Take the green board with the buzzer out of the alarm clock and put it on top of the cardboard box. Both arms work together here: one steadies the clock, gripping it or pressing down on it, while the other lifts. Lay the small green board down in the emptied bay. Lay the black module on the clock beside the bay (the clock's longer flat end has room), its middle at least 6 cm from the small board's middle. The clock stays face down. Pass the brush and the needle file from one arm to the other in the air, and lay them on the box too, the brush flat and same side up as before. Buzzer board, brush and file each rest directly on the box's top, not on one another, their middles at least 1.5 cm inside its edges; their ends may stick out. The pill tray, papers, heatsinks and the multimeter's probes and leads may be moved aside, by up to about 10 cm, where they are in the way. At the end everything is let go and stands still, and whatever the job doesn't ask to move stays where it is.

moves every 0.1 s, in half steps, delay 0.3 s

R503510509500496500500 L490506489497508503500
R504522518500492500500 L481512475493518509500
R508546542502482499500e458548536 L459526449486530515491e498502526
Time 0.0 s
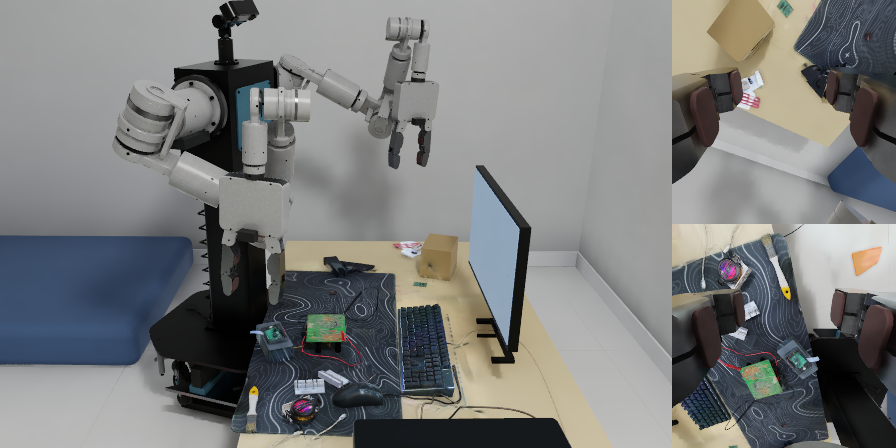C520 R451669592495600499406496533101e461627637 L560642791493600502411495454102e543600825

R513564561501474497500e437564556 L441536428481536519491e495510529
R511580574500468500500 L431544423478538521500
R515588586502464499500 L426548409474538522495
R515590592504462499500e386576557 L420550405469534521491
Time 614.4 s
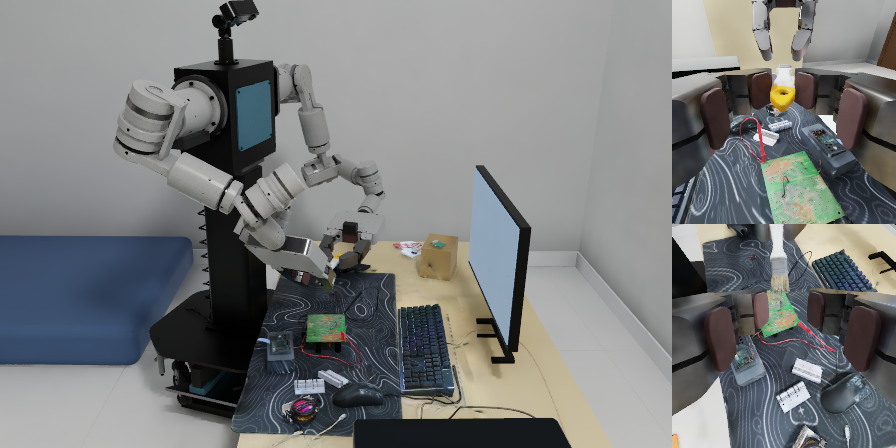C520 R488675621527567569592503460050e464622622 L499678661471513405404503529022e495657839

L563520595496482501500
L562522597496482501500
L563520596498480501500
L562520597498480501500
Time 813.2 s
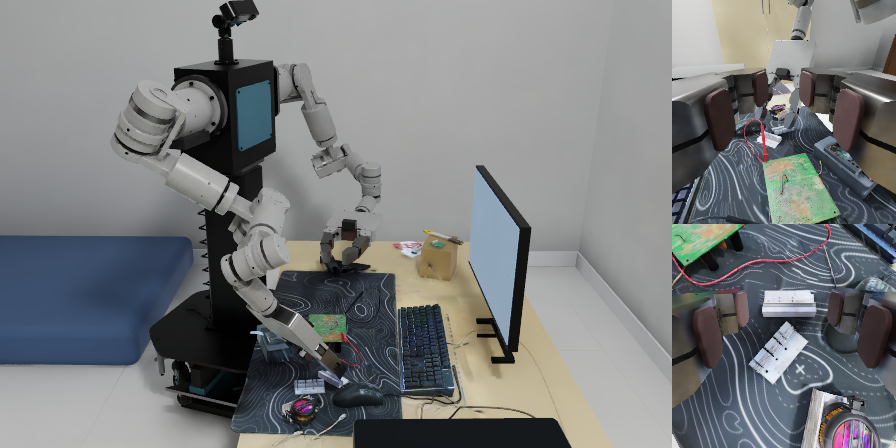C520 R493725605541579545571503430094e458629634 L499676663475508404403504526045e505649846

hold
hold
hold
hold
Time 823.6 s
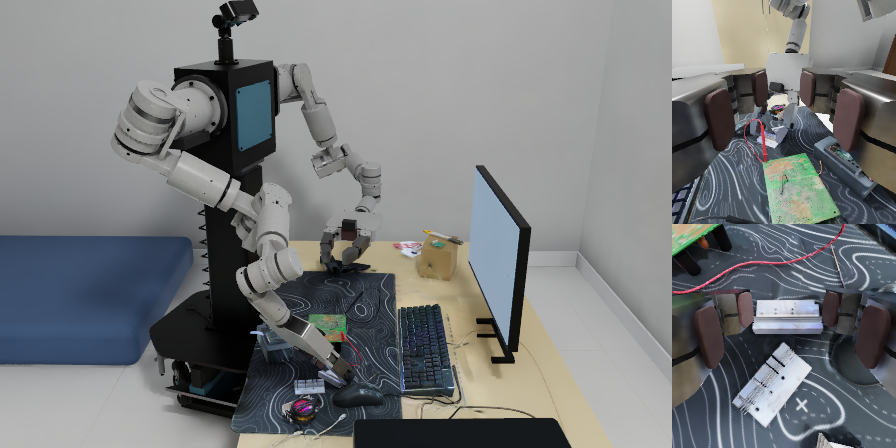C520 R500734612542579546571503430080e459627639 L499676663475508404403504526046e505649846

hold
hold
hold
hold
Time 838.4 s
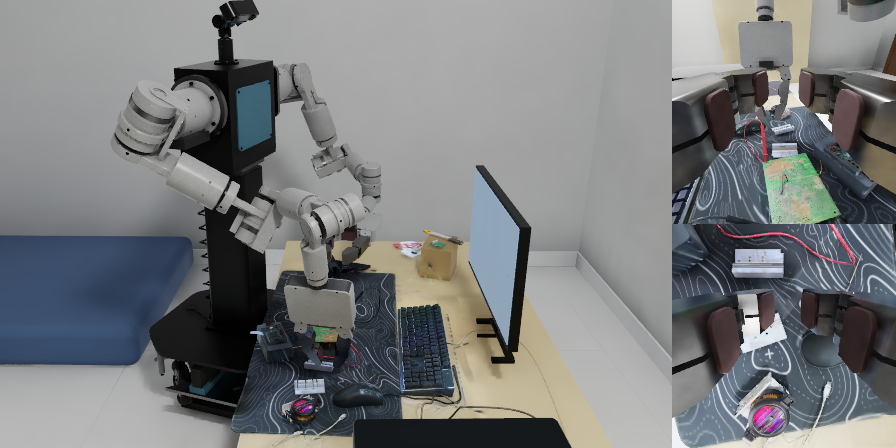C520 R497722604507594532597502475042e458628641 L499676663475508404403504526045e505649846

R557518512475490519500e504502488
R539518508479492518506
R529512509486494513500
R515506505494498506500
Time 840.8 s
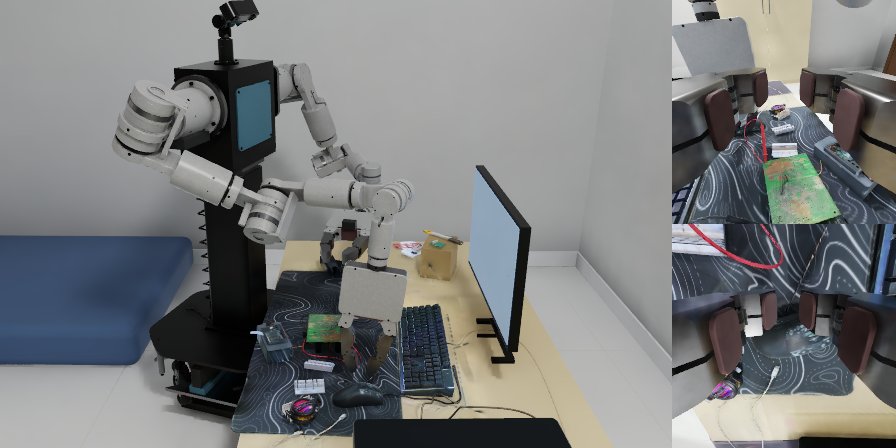C520 R516727603489599500598511482034e460626644 L499676663475508404403504526045e505649846

hold
hold
hold
hold
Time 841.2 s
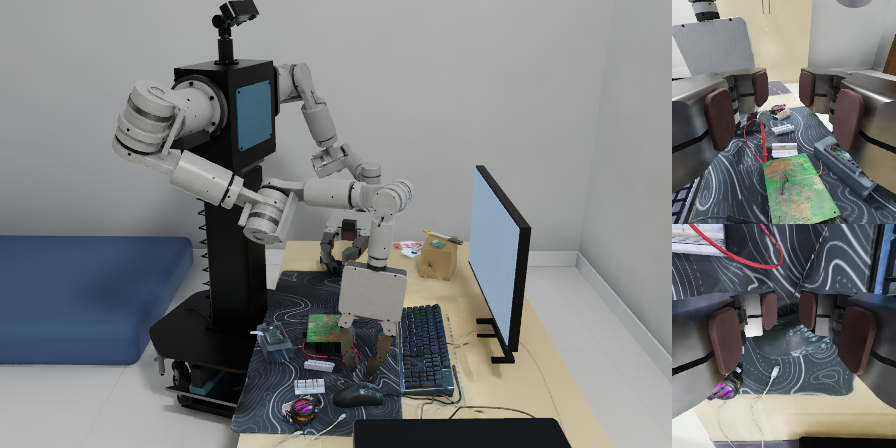C520 R516727603489599500598511482034e460626644 L499676663475508404403504526045e505649846

hold
hold
hold
hold
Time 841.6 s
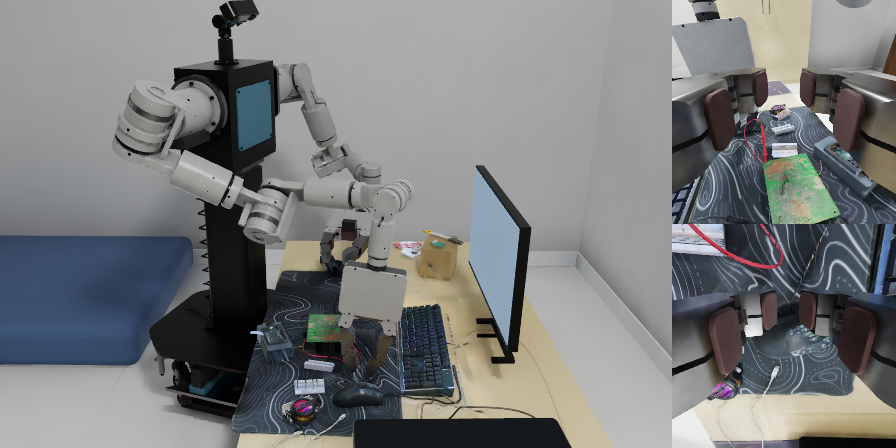C520 R516727603489599500598511482034e460626644 L499676663475508404403504526045e505649846

hold
hold
hold
hold
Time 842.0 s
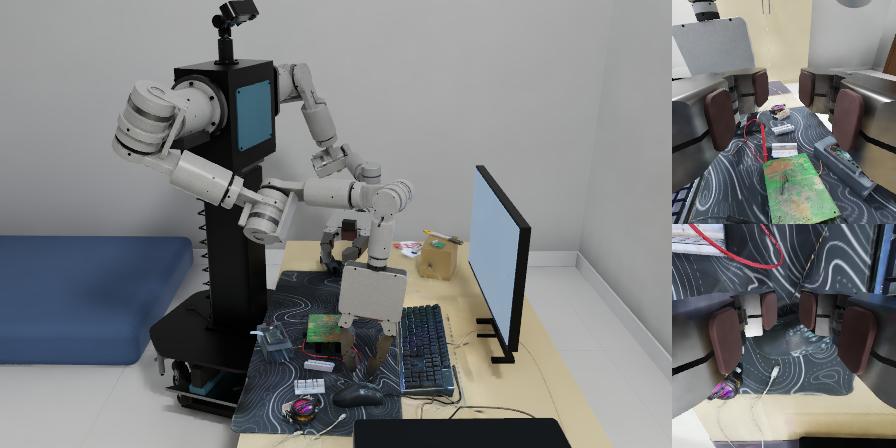C520 R516727603489599500598511482034e460626644 L499676663475508404403504526045e505649846

hold
hold
hold
hold
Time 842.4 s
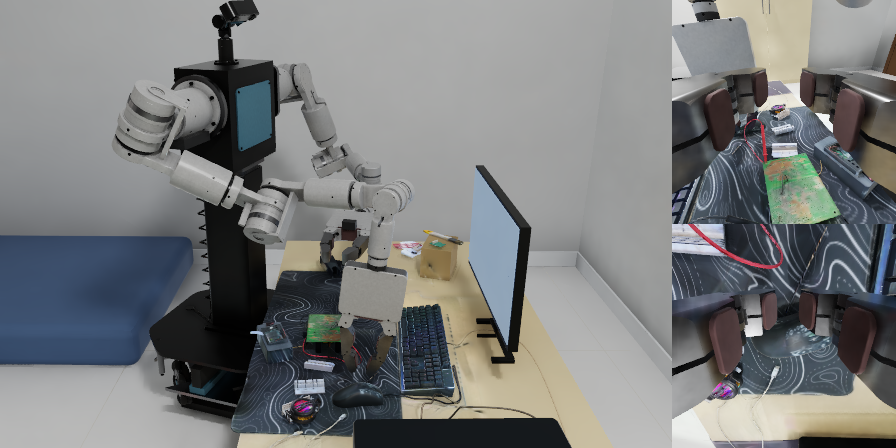C520 R516727603489599500598511482034e460626644 L499676663475508404403504526046e505649846

hold
hold
hold
hold
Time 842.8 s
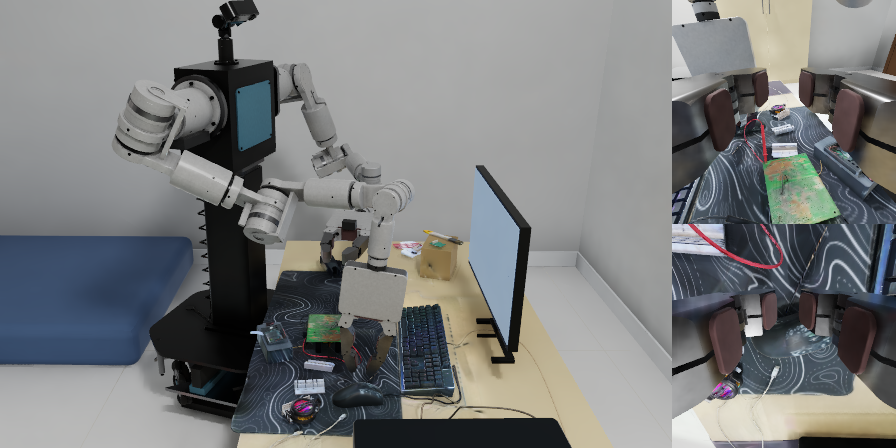C520 R516727603489599500598511482034e460626644 L499676663475508404403504526045e505649846

hold
hold
hold
hold
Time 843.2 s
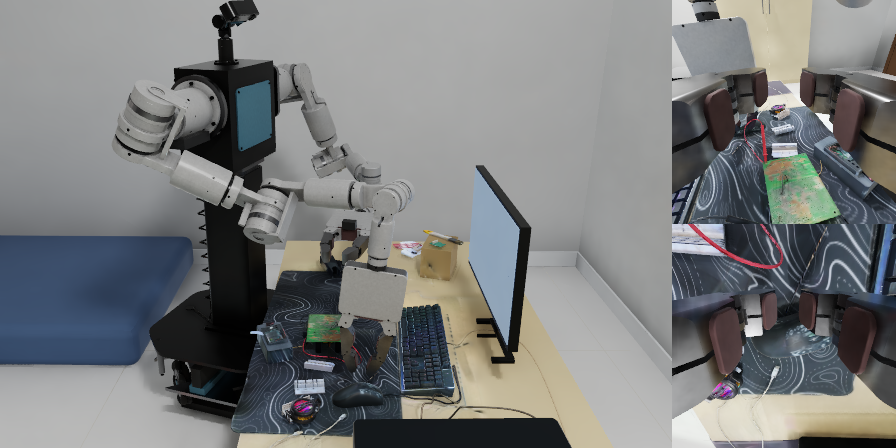C520 R516727603489599500598511482034e460626644 L499676663475508404403504526046e505649846

hold
hold
hold
hold
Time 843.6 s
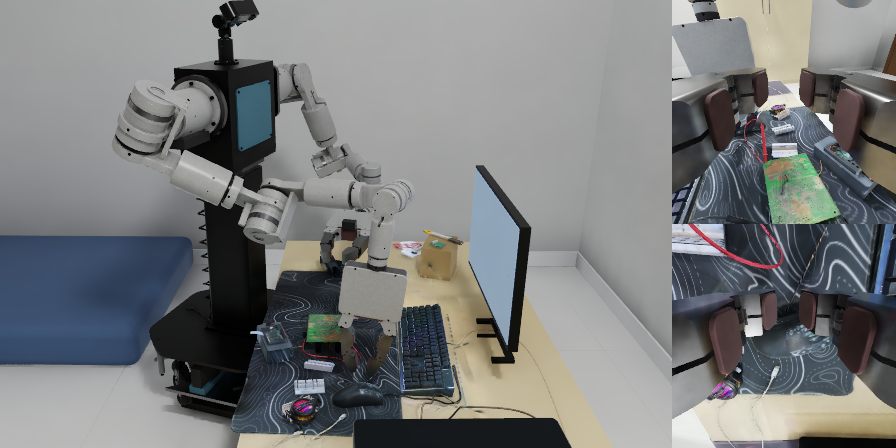C520 R516727603489599500598511482034e460626644 L499676663475508404403504526045e505649846

hold
hold
hold
hold
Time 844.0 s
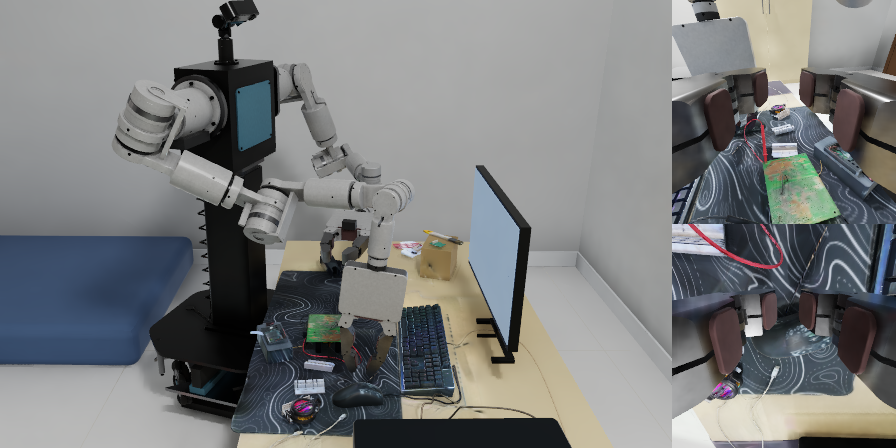C520 R516727603489599500598511482034e460626644 L499676663475508404403504526046e505649846

hold
hold
hold
hold
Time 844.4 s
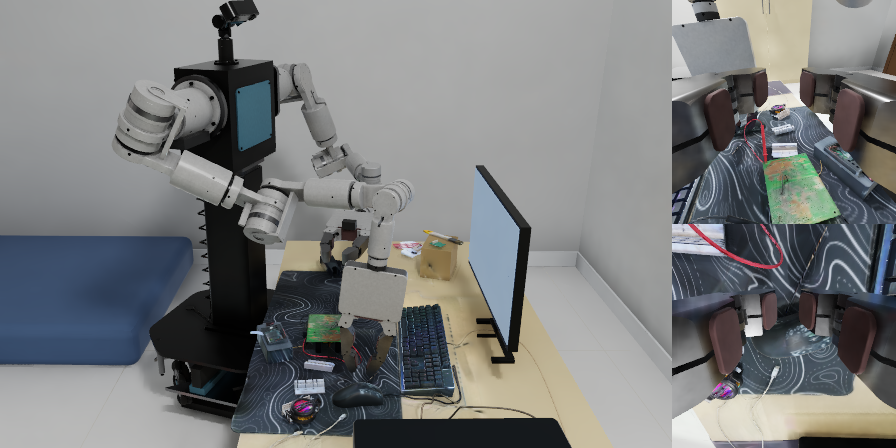C520 R516727603489599500598511482034e460626644 L499676663475508404403504526045e505649846

hold
hold
hold
hold
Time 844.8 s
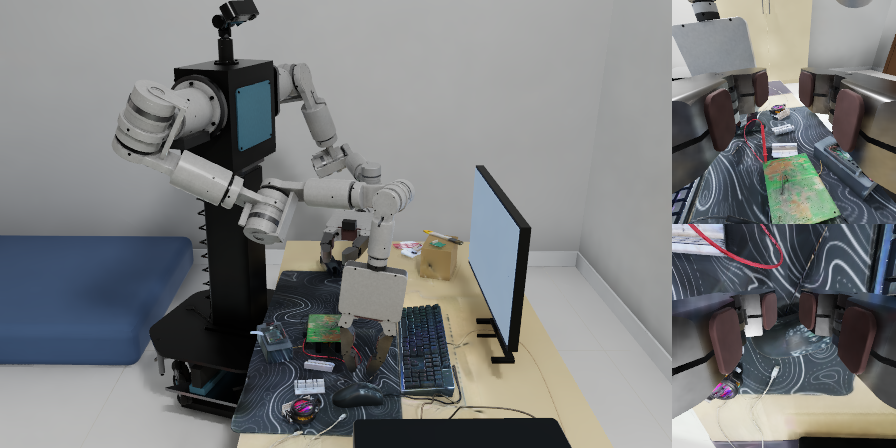C520 R516727603489599500598511482034e460626644 L499676663475508404403504526045e505649846

hold
R501514502
R501526502
R498534505
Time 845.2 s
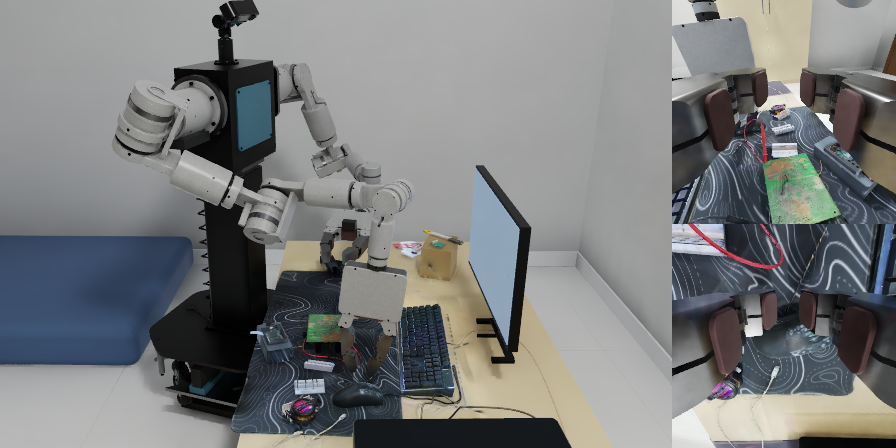C520 R516727603489599500598511482034e460626644 L499676663475508404403504526045e505649846

R498536505
R497528503e489522481
R498518501e490522478
R497514491
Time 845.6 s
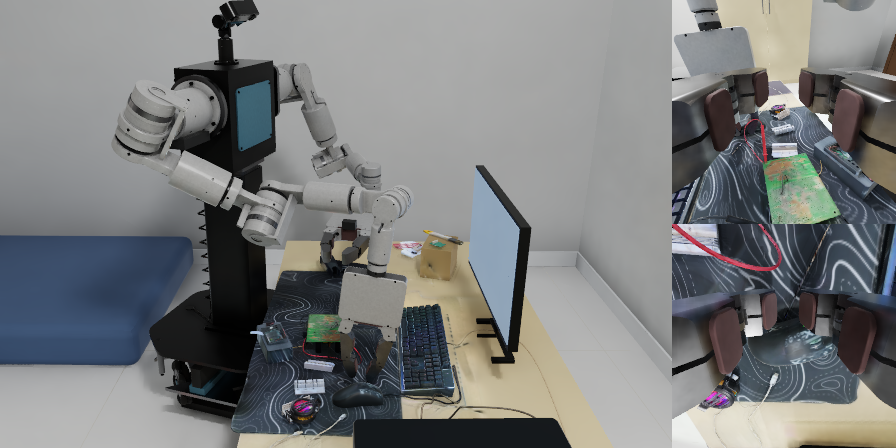C520 R516732604489599500598511481034e459627644 L499676663475508404403504526045e505649846

R499512496
R498508501
hold
hold
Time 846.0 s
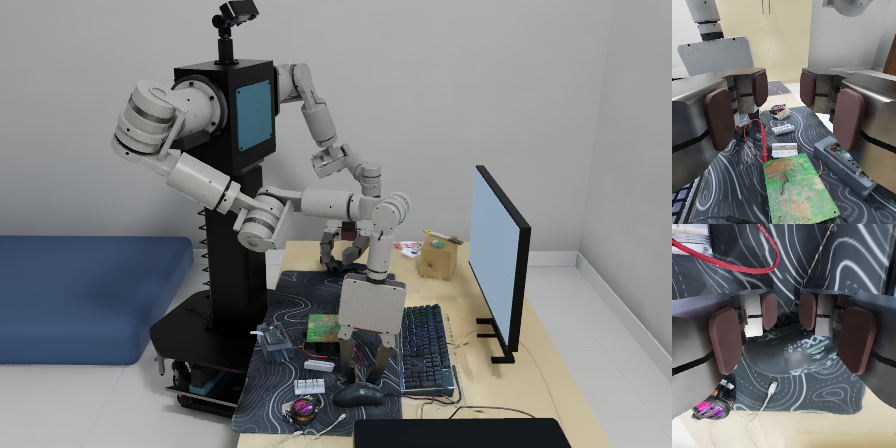C520 R516736604489599500598511481034e457630641 L499676663475508404403504526046e505649846

hold
hold
hold
hold
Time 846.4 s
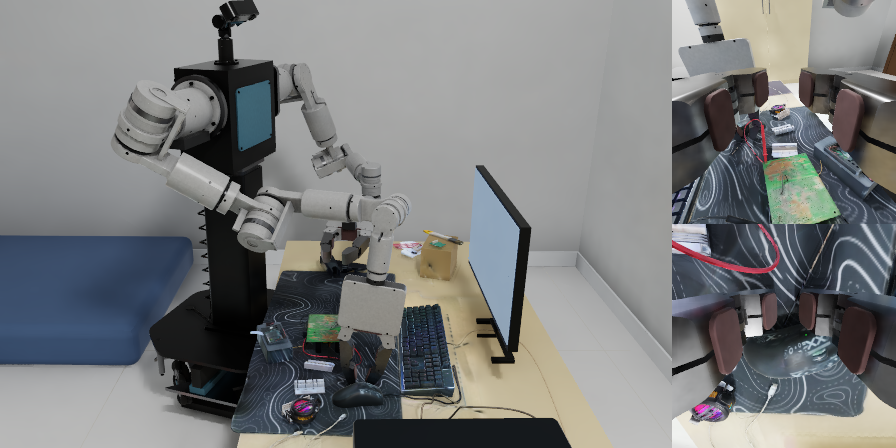C520 R516736604489599500598511481034e457631641 L499676663475508404403504526045e505649846

hold
hold
hold
hold
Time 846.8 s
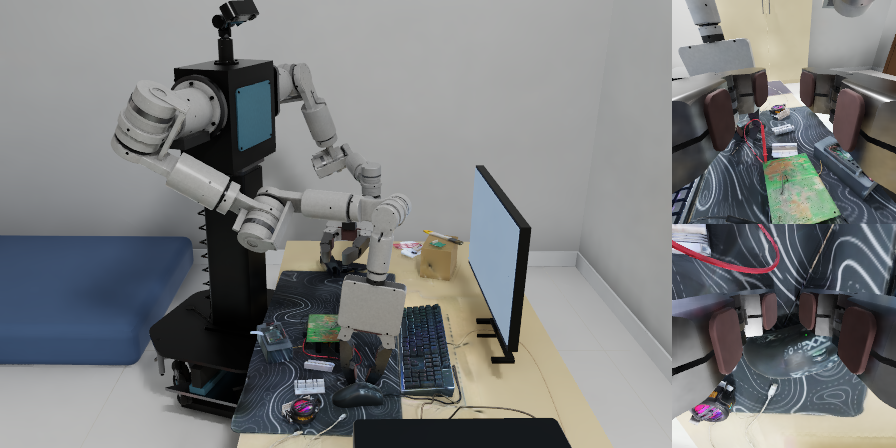C520 R516737604489599500598511481034e457631641 L499676663475508404403504526046e505649846

hold
hold
hold
hold
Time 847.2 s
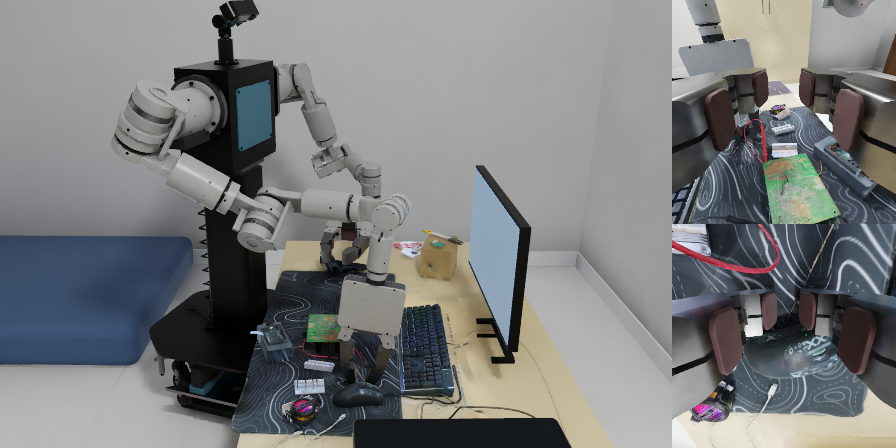C520 R516737604489599500598511481034e457631641 L499676663475508404403504526045e505649846

hold
hold
hold
hold
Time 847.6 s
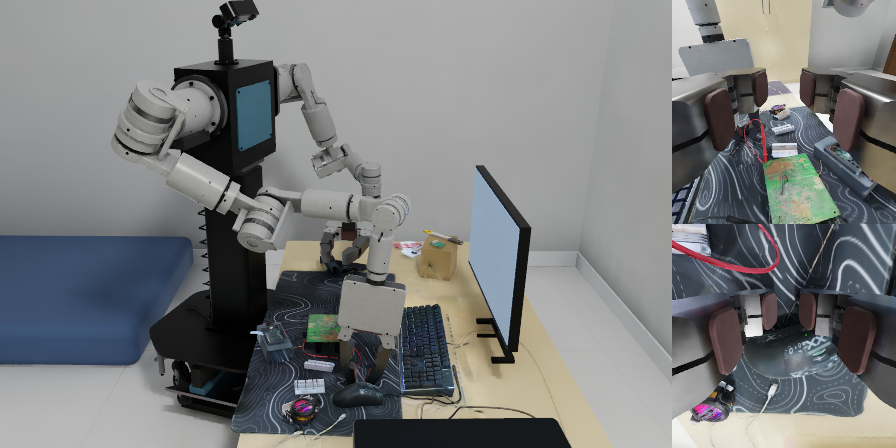C520 R516737604489599500598511481034e457631641 L499676663475508404403504526046e505649846

hold
hold
hold
hold
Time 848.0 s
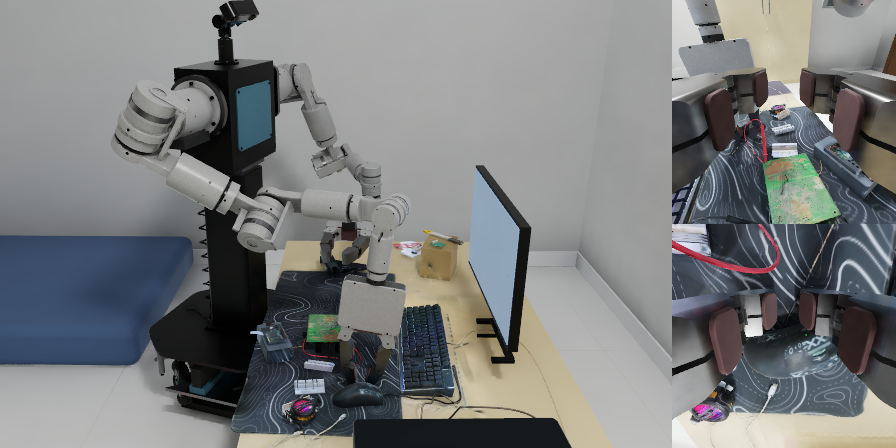C520 R516737604489599500598511481034e457631641 L499676663475508404403504526045e505649846

hold
hold
hold
hold
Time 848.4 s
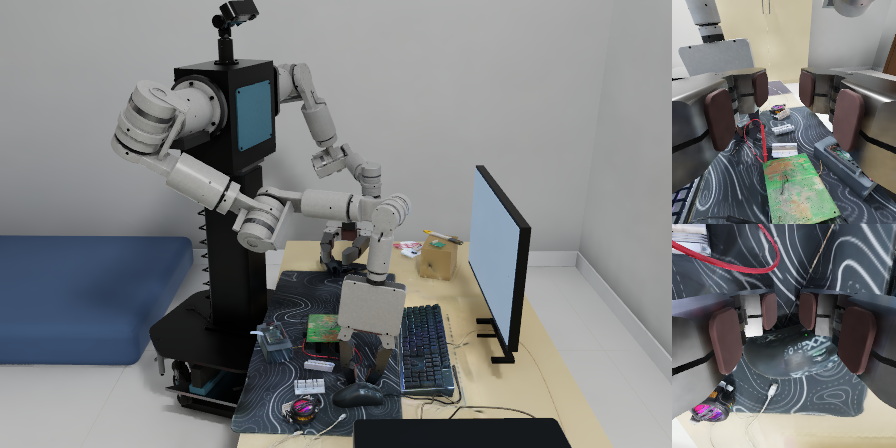C520 R516737604489599500598511481034e457631641 L499676663475508404403504526046e505649846

hold
hold
hold
hold
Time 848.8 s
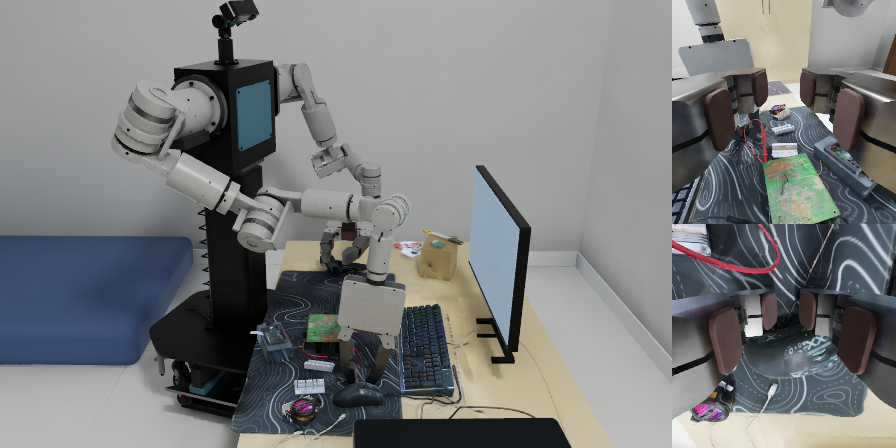C520 R516737604489599500598511481034e457631641 L499676663475508404403504526045e505649846

hold
hold
hold
hold
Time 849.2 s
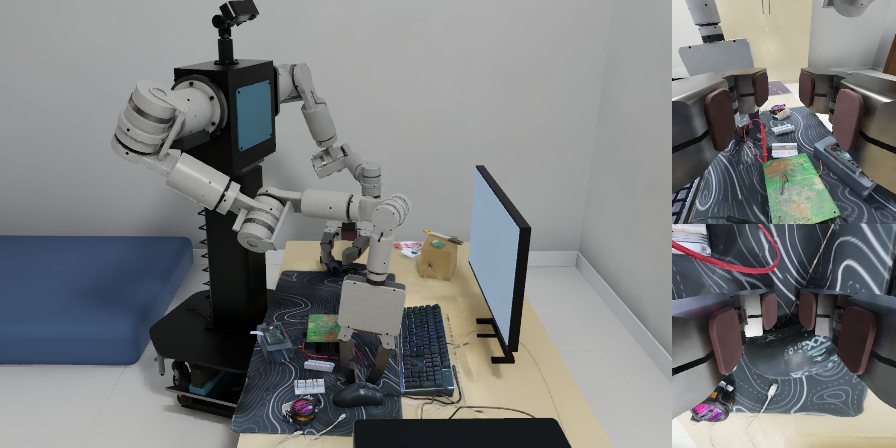C520 R516737604489599500598511481034e457631641 L499676663475508404403504526045e505649846

hold
hold
hold
hold
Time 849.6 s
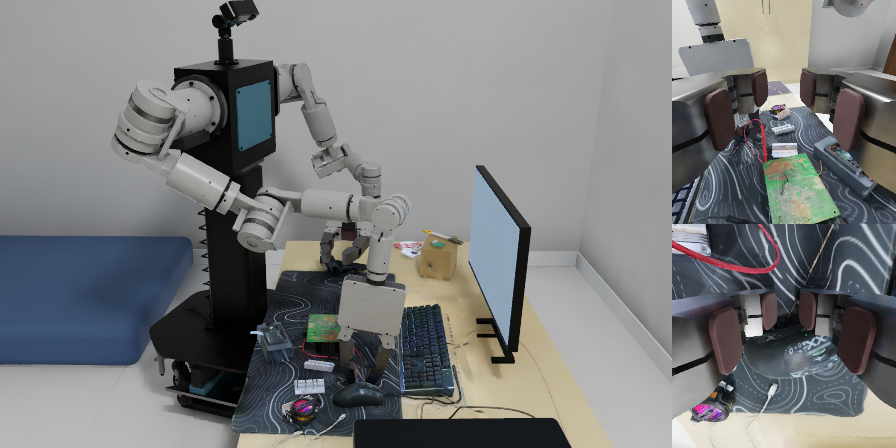C520 R516737604489599500598511481034e457631641 L499676663475508404403504526045e505649846

hold
hold
hold
hold
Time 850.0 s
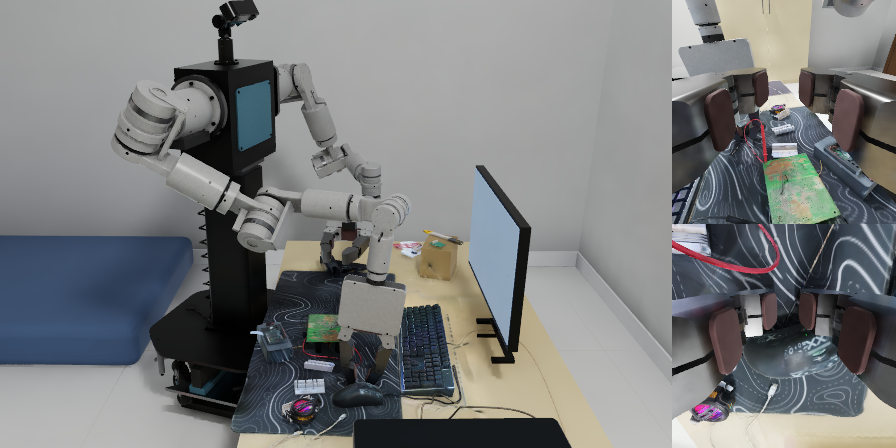C520 R516737604489599500598511481034e457631641 L499676663475508404403504526045e505649846

hold
hold
hold
hold
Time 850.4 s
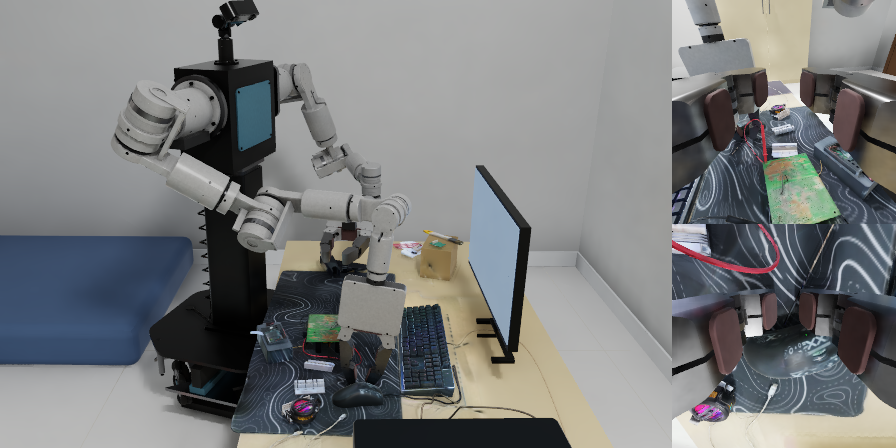C520 R516737604489599500598511481034e457631641 L499676663475508404403504526046e505649846

hold
hold
hold
hold
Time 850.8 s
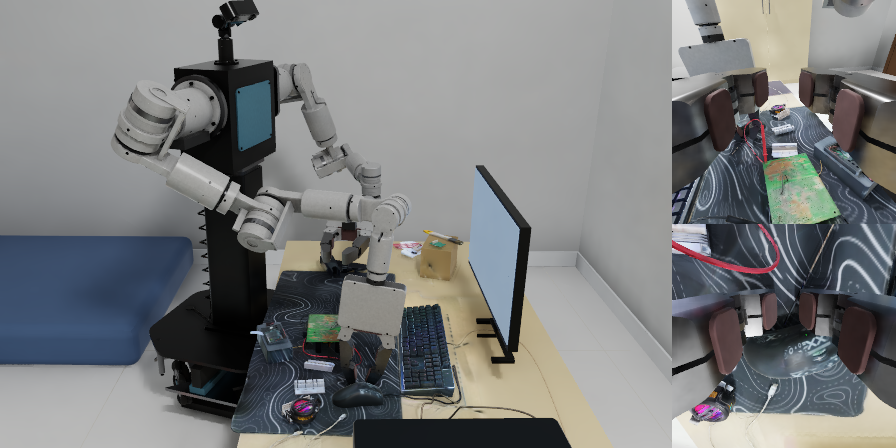C520 R516737604489599500598511481034e457631641 L499676663475508404403504526045e505649846

hold
hold
hold
hold
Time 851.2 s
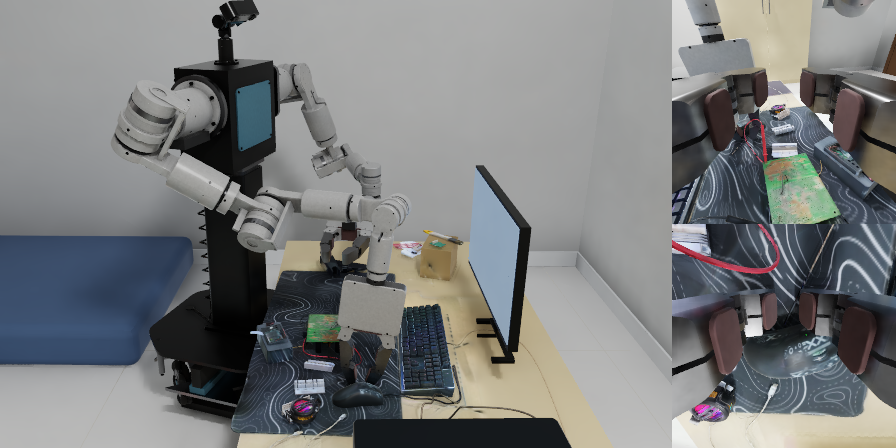C520 R516737604489599500598511481034e457631641 L499676663475508404403504526046e505649846

hold
hold
hold
hold
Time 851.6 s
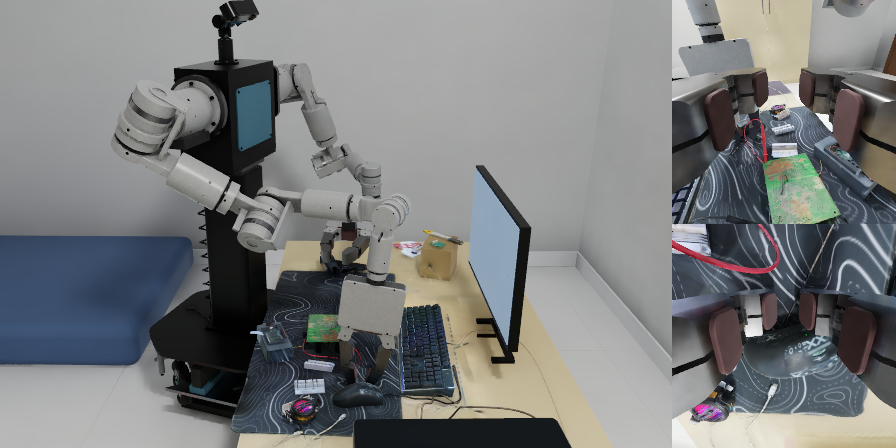C520 R516737604489599500598511481034e457631641 L499676663475508404403504526045e505649846

hold
hold
hold
hold
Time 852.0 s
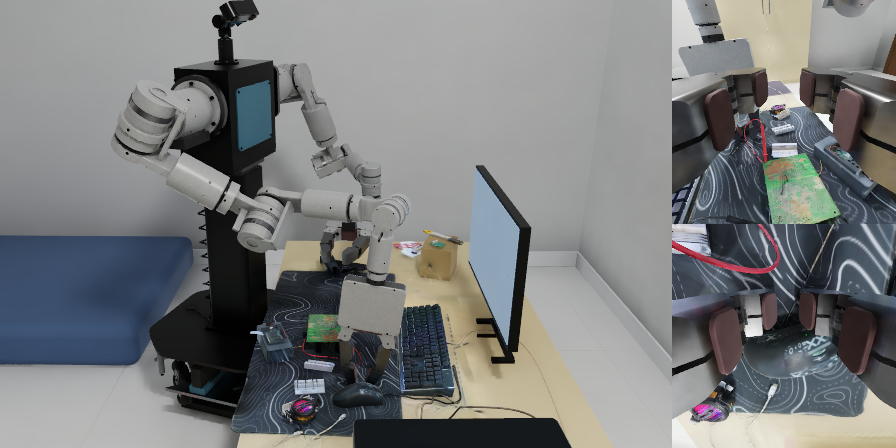C520 R516737604489599500598511481034e457631641 L499676663475508404403504526046e505649846

hold
hold
hold
R502502499
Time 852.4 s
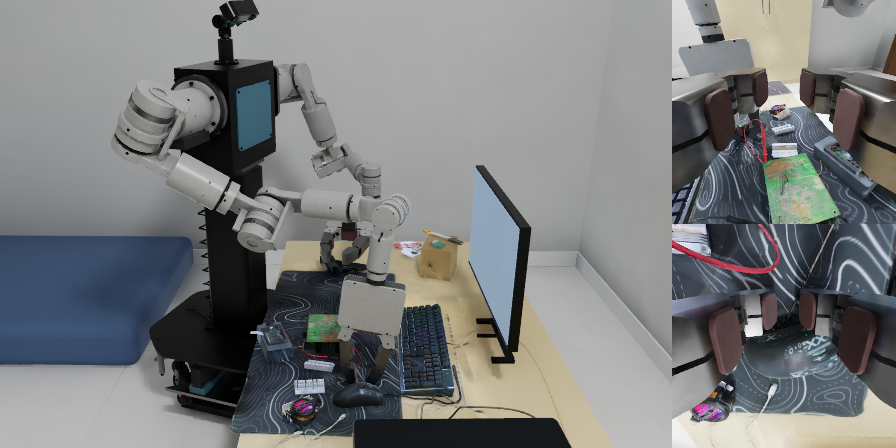C520 R516737604489599500598511481034e457631641 L499676663475508404403504526045e505649846

hold
hold
hold
hold
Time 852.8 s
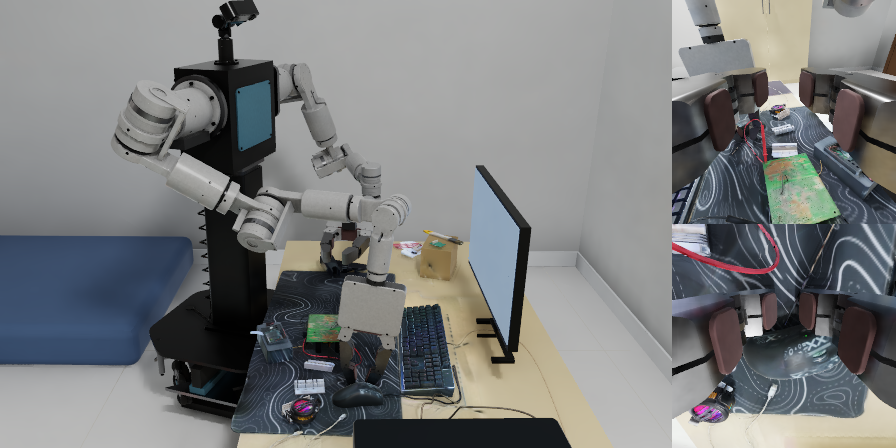C520 R516737604489599500598511481034e457631641 L499676663475508404403504526046e505649846

hold
hold
hold
hold
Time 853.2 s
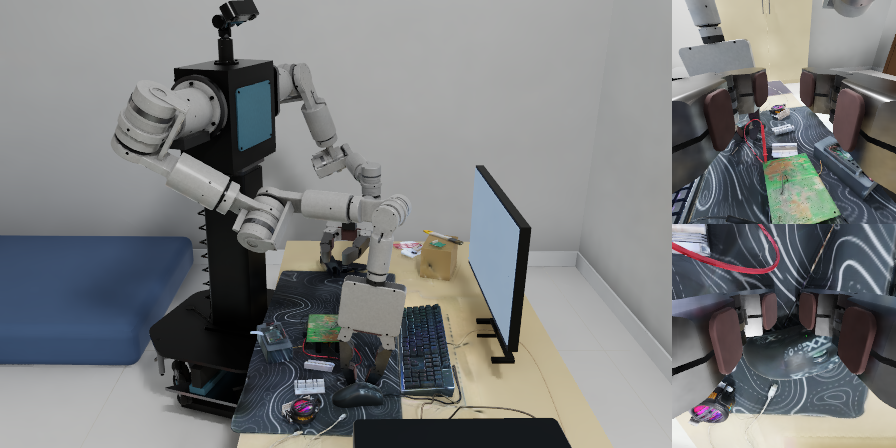C520 R516737604489599500598511481034e457631641 L499676663475508404403504526045e505649846

hold
hold
hold
hold
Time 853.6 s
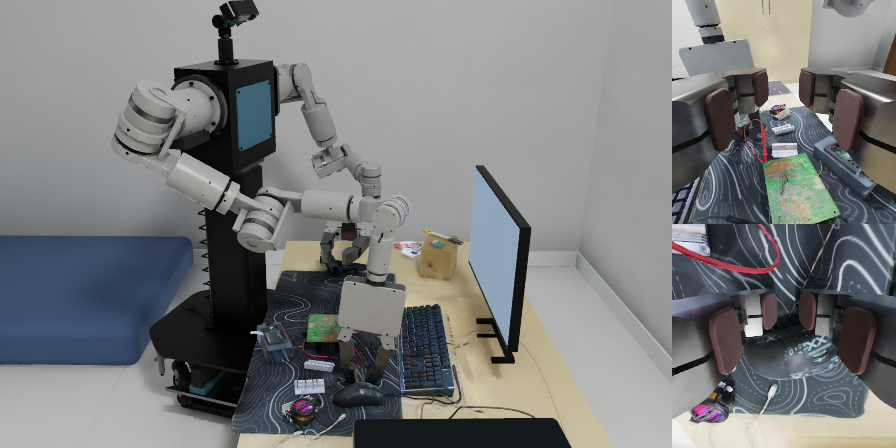C520 R516737604489599500598511481034e457631641 L499676663475508404403504526045e505649846

hold
hold
hold
hold
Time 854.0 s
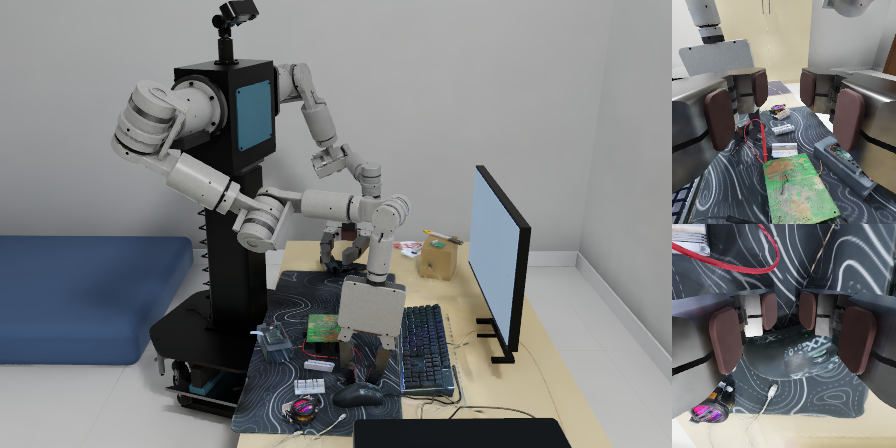C520 R516737604489599500598511481034e457631641 L499676663475508404403504526045e505649846

hold
hold
R500502500
R500504500
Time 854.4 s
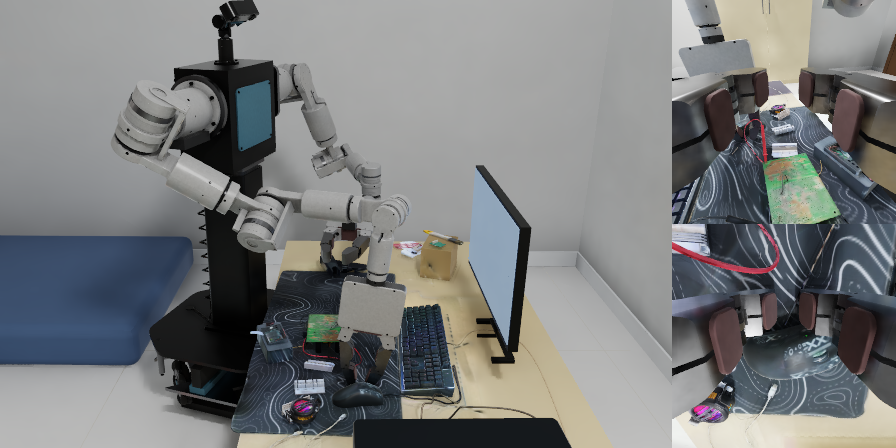C520 R516737604489599500598511481034e457631641 L499676663475508404403504526045e505649846

hold
hold
hold
hold
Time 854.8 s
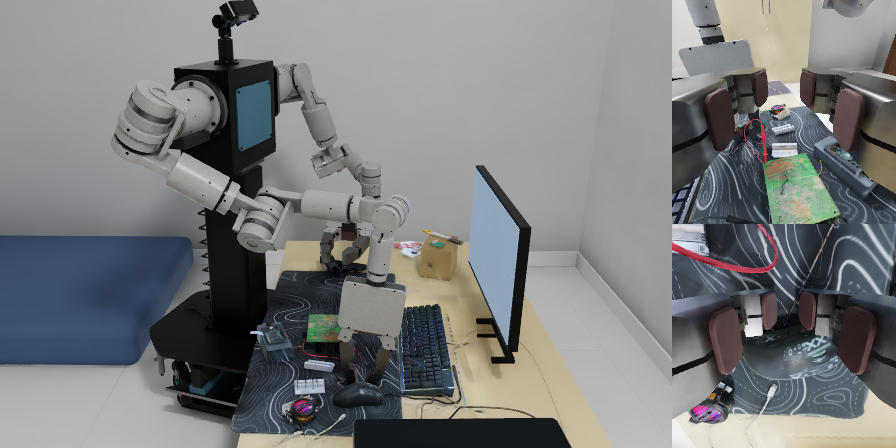C520 R516737604489599500598511481034e457631641 L499676663475508404403504526046e505649846

hold
hold
hold
hold
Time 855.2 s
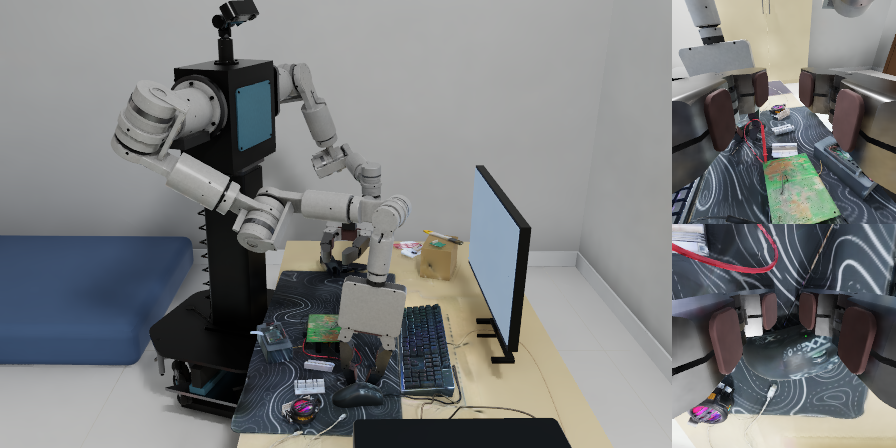C520 R516737604489599500598511481034e457631641 L499676663475508404403504526045e505649846

hold
hold
hold
hold
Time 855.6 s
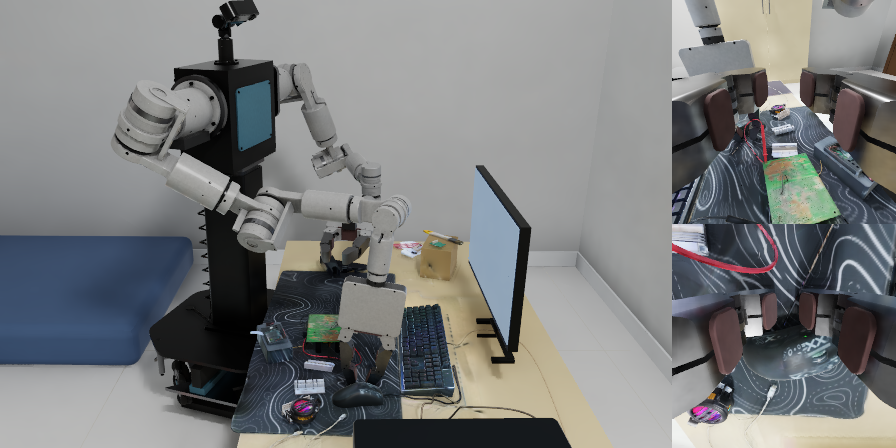C520 R516737604489599500598511481034e457631641 L499676663475508404403504526046e505649846

hold
hold
hold
hold
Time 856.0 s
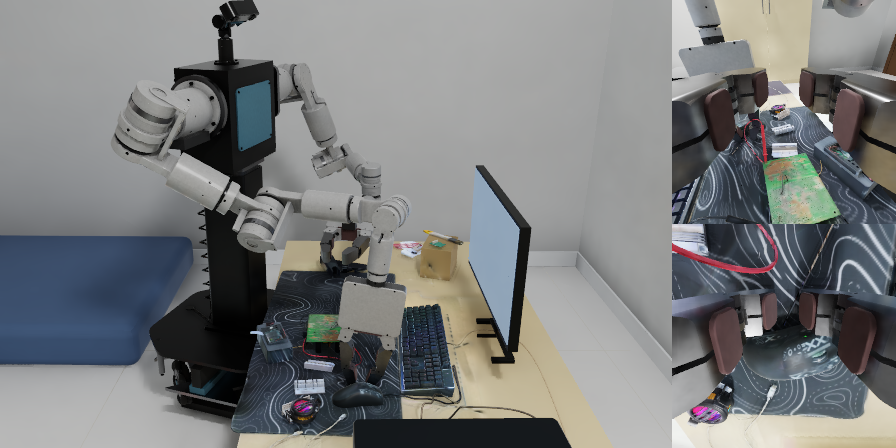C520 R516737604489599500598511481034e457631641 L499676663475508404403504526045e505649846

hold
hold
hold
hold
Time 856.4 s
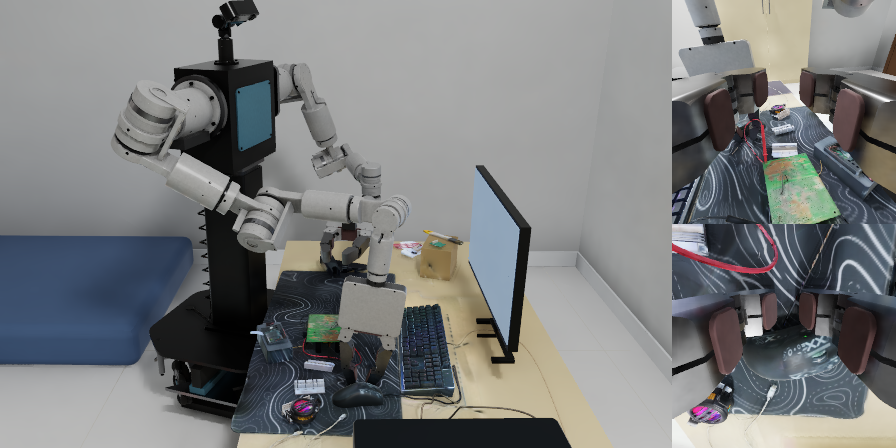C520 R516737604489599500598511481034e457631641 L499676663475508404403504526046e505649846

R500504500
hold
hold
hold
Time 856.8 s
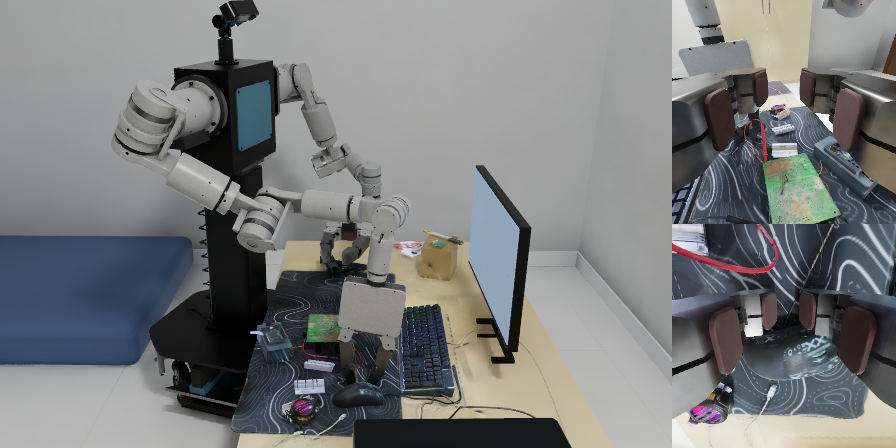C520 R516737604489599500598511481034e457631641 L499676663475508404403504526045e505649846

hold
hold
hold
hold
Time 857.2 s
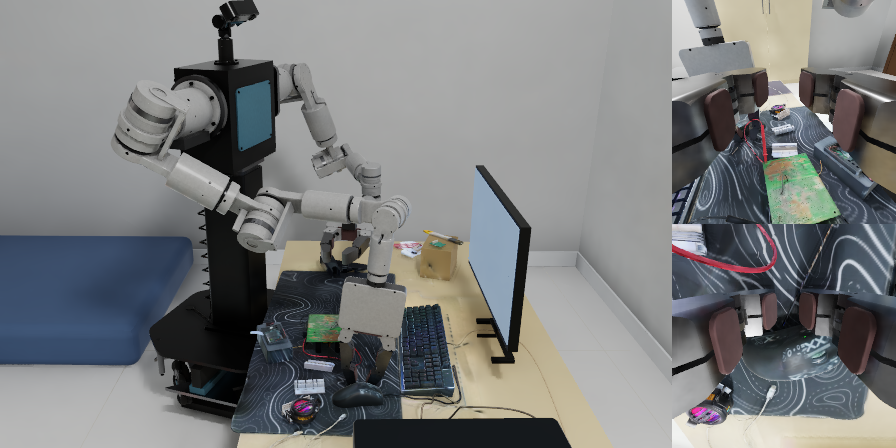C520 R516738604489599500598511481034e457631641 L499676663475508404403504526045e505649846

hold
hold
hold
hold
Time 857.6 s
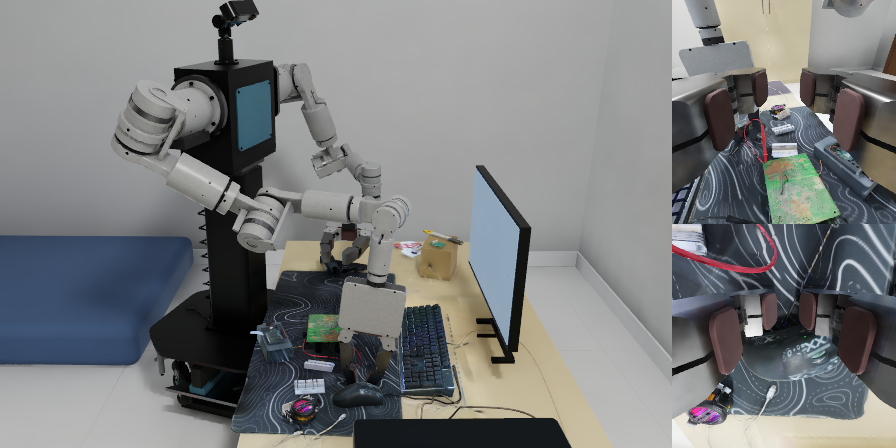C520 R516738604489599500598511481034e457631641 L499676663475508404403504526045e505649846

hold
hold
hold
hold
